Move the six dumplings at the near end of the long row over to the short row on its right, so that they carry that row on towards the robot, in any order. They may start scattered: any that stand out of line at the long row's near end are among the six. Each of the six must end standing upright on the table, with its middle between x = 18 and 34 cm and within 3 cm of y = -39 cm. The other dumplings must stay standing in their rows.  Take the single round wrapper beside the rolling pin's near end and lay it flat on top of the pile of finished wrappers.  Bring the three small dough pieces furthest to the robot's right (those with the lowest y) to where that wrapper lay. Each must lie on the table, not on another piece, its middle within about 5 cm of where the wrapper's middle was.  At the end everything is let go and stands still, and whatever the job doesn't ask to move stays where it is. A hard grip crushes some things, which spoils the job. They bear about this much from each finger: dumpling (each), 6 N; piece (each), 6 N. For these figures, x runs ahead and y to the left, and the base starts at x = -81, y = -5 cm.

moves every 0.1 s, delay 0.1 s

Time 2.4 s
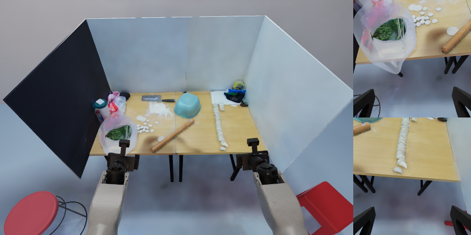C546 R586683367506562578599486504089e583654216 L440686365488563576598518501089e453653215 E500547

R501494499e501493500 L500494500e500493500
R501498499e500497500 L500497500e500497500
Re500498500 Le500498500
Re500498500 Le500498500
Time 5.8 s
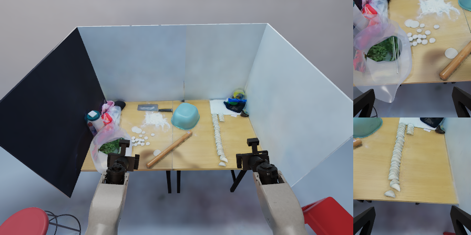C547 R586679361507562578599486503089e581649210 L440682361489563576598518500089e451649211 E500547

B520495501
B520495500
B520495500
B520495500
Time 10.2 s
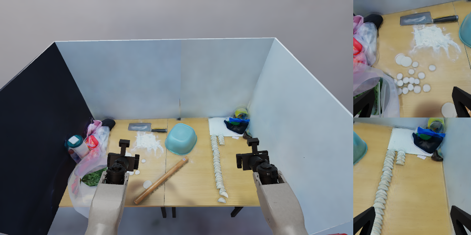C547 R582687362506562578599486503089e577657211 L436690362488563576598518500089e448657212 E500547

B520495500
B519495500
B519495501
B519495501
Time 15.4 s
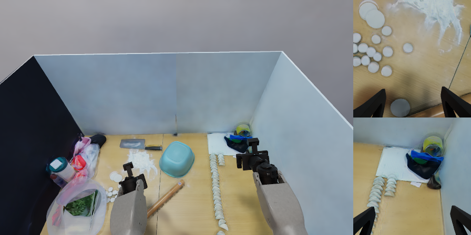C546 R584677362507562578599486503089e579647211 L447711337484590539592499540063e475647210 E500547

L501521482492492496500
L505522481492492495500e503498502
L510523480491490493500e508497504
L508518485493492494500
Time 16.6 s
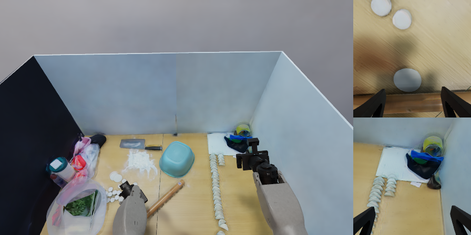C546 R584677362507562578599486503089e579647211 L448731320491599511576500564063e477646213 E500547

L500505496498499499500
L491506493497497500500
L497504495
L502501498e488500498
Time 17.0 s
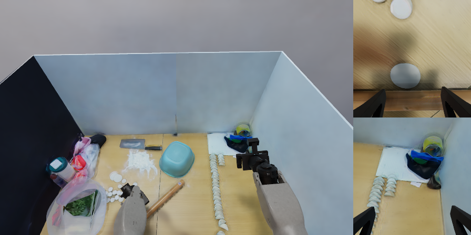C546 R584677362507562578599486503089e579647211 L449734318493599508575500567063e475647213 E500547

L502500499499499500500e485500498
L497501498
L489501497
L495499499
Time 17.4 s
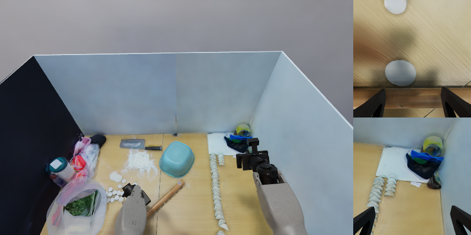C546 R584677362507562578599486503089e579647211 L451734318494600507574499567063e472647213 E500547

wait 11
L499500499
hold
L499502499
L499504498e486500498
L498506497e483500497
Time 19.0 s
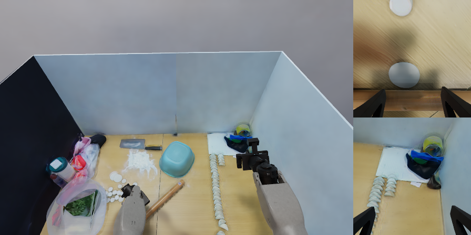C546 R584677362507562578599486503089e579647211 L451735318494600507574500568063e471647213 E500547

L494506496
L492508494
L496510494
L498510494
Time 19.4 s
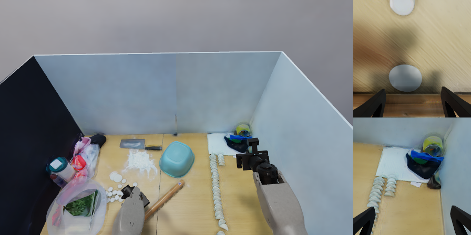C546 R584677362507562578599486503089e579647211 L450738318494600507574500568063e467647212 E500547

L497510494e486499497
L498510495e485499498
L495511495
L493506496
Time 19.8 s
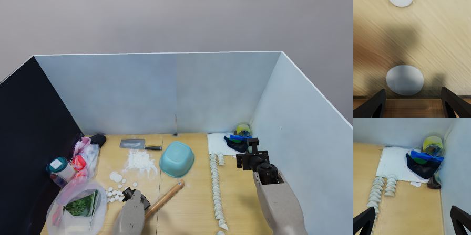C546 R584677362507562578599486503089e579647211 L450742316494600507574500567063e464648212 E500547

L497505498
L499505499
L499504499
L499504499
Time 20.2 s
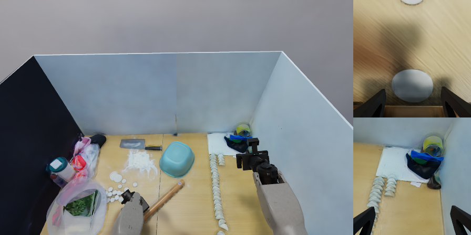C546 R584677362507562578599486503089e579647211 L449745314494600507574500568063e462648212 E500547

L499503501
R500498501 L499502501
L499501502
L499500502e492499501
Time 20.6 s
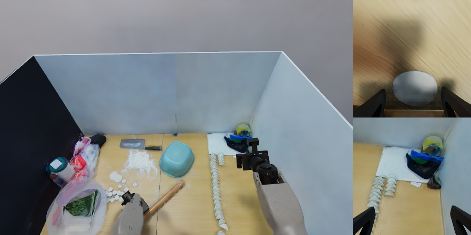C546 R584677362507562578599486503089e579647211 L449747314494600506573500568063e462648212 E500547

L500500502e492499501
L498500502
L497500501
L497500501
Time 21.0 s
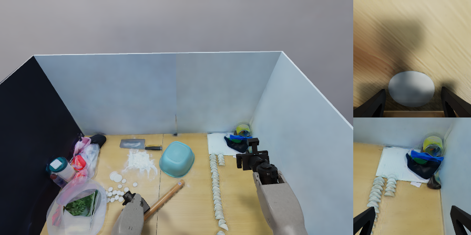C546 R584677362507562578599486503089e579647211 L450747314494600507574500567063e460648213 E500547

L497501501
L497500501
L497500501
L497500500
L497500500
L497501500
L497500500
L497500500
L497500500
L497500500
L497501500500500500485
L497500500500500500485
L497501500500500500491
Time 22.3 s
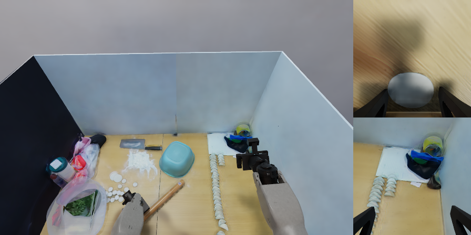C546 R584677362507562578599486503089e579647211 L449747315494600507574500567054e460648213 E500547

L498500499
L498500499
L498500499
L498498500
L499497500
L498492500
L498487501
L498483502
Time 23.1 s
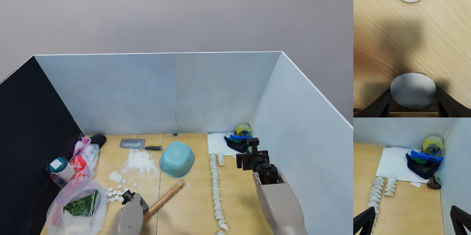C546 R584677362507562578599486503089e579647211 L448746315493600507574500567050e460648213 E500547

L500482503
L501487502
L502491501
L504495499
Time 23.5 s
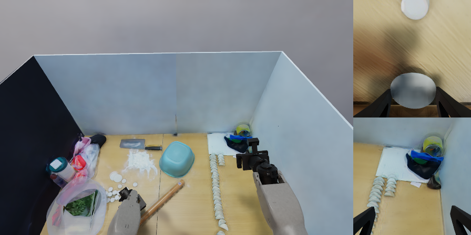C546 R584677362507562578599486503089e579647211 L446741316493599507574501567050e460648212 E500547

L504497499
L504498499
L504498499
L504498499
L504498499
L503498499
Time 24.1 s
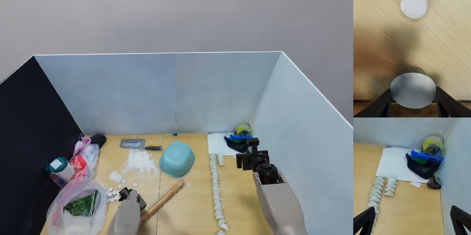C546 R584677362507562578599486503089e579647211 L447740316493600507574500567050e460648212 E500547

L502498499
hold
hold
hold
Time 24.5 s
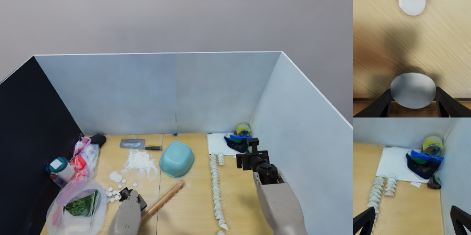C546 R584677362507562578599486503089e579647211 L447740316494600507574500567050e460648212 E500547

hold
L499499502
L498499503
L492498511
L487498517
L480495528
L474493535
L475493530
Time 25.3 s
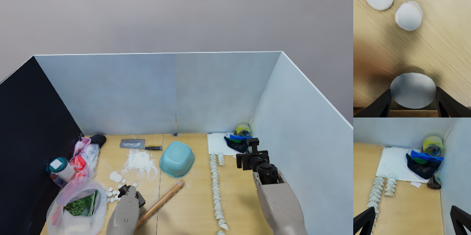C546 R584677362507562578599486503089e579647211 L444741321495600506574500567050e458647217 E500547

L476494529501501501500
L477496530
L474497529
L473493533
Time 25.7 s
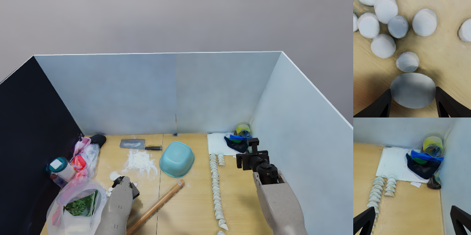C546 R584677362507562578599486503089e579647211 L435741331495600506574500567050e453646229 E500547

L473492536501501501500e477488536
L474493535e477487535
L473493531501501501500
L474493525
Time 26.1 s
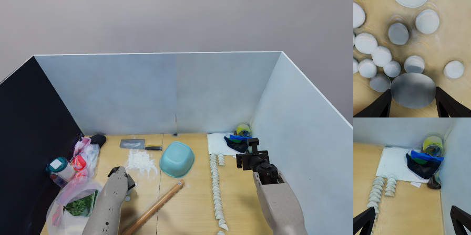C546 R584677362507562578599486503089e579647211 L428740343496600506576499566050e447642241 E500547

L479494521
L485496517
L490496513
L490496511
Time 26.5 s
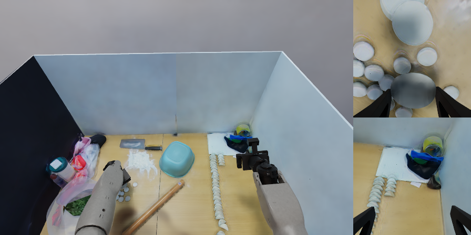C546 R584677362507562578599486503089e579647211 L422739350495600507575499566050e443639249 E500547

L490497509e488492510
L490497509e487492509
L486495509
L485494510
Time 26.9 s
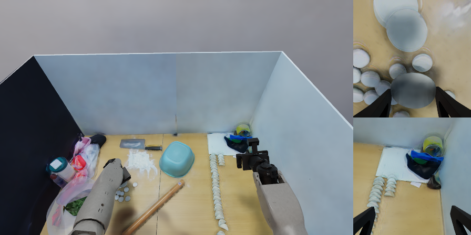C546 R584677362507562578599486503089e579647211 L421739352495600506576500565050e441636253 E500547

L490495509
L493496507
L494497506
L494497504
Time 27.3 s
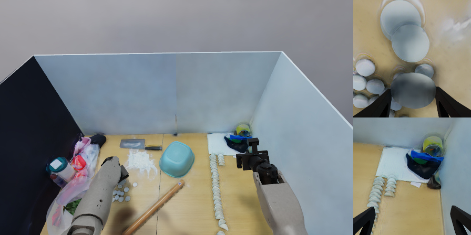C546 R584677362507562578599486503089e579647211 L419739354496600507576499565050e439635256 E500547

L494496503e492496502
L495496503e492497501
L493496502
L491496503
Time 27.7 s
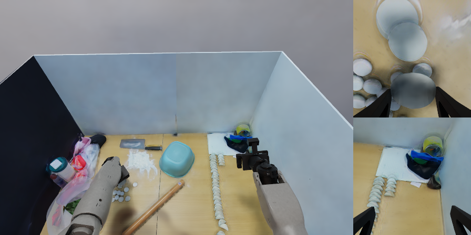C546 R584677362507562578599486503089e579647211 L419739354496600506576499565050e438635256 E500547

L493496503
L496496503
L499498501
hold
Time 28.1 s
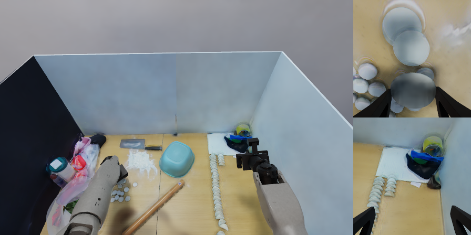C546 R584677362507562578599486503089e579647211 L418738355495600507576500565050e438634257 E500547

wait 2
L499499501
L498499502
L494499506
L490498511
L486497515
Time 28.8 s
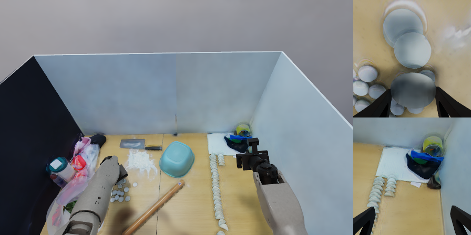C546 R584677362507562578599486503089e579647211 L417739356495600507576499565050e437633259 E500547

L485497518
L490497513
L493501509
L496506507e501483523
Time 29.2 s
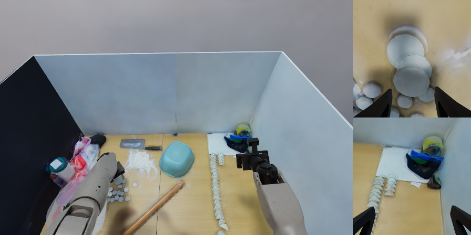C546 R584677362507562578599486503089e579647211 L412739361495600507576499566049e437628268 E500547

L496508502
L497503505
L496501506
L502503505
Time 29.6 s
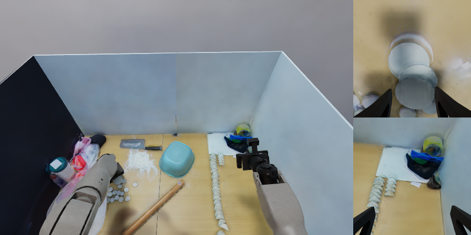C546 R584677362507562578599486503089e579647211 L409743361494600507575500566049e438622276 E500547

L506504502
L509501504
L507501506
L504505501
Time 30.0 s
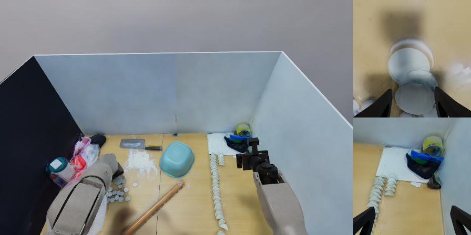C546 R584677362507562578599486503089e579647211 L409744362494600507576500566049e442617283 E500547

L503505500
L503504500
L504505499
L504504500500501499511
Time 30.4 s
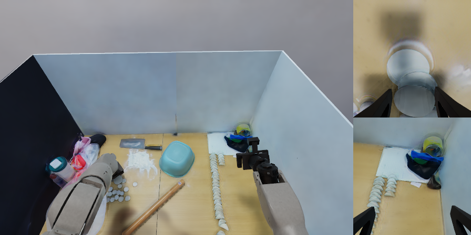C547 R590682359507562578599486503089e584653208 L415750360494600507576500565049e448623280 E500547

L504503500500501499511
L503503500499501500508
L503503499
L503502500
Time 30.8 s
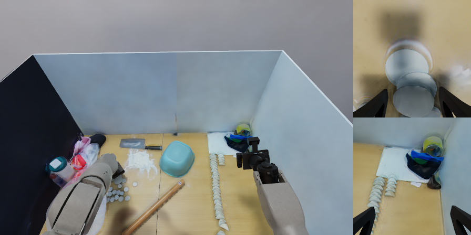C547 R590681359507562578599486503089e584653208 L416750360494600507576500565059e448623280 E500547

R501502499 L503501501
L502500502
hold
Le499502497
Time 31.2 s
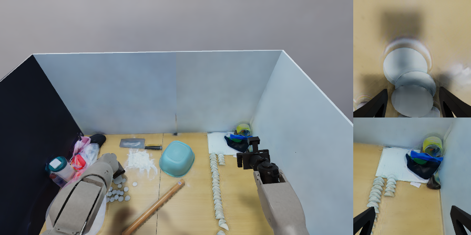C547 R590681359507562578599485502089e584653208 L416749360494600507576500565059e448622281 E500547

L500502499e498503496
L498501500
L495500500
L494500500e495501497
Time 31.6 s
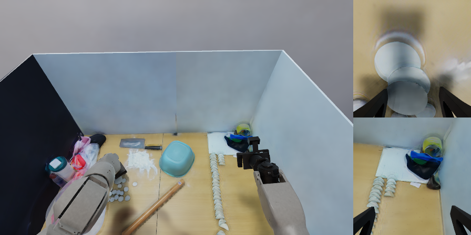C547 R590681359507562578599485502089e584653208 L418750360495600506577500564059e450623281 E500547

L498501500e496503495
L498501500
L496501500
L497501500
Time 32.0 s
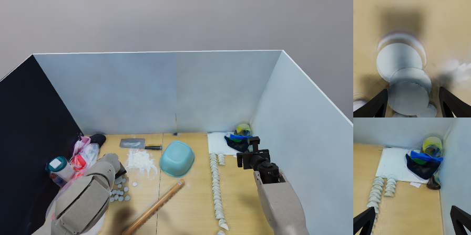C547 R590681359507562578599485502089e584653208 L418750360495600507577500564059e449623281 E500547

L499503498
L502503498
L502503499
L502502499
